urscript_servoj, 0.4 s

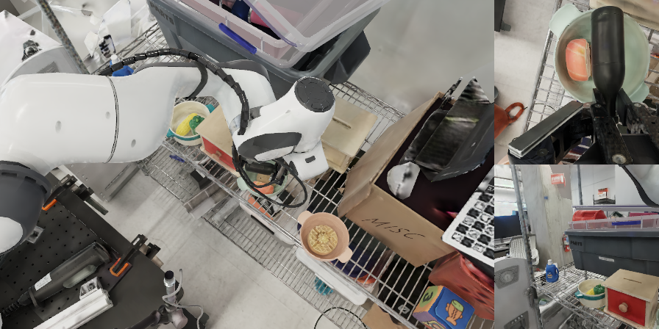R joints -14 59 -13 -66 21 121 38, 706 -265 104, 0 13 -99, 94 33 5, 19. Camera 365 -455 891, 34 30 -89, 64 -77 -1
servoj([-0.2407, 1.0282, -0.2348, -1.1563, 0.3628, 2.1057, 0.6687])
rq_move(201)

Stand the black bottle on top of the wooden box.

servoj([0.0911, 0.7524, -0.4615, -1.5741, 0.1124, 2.4691, 0.9259])
rq_move(254)
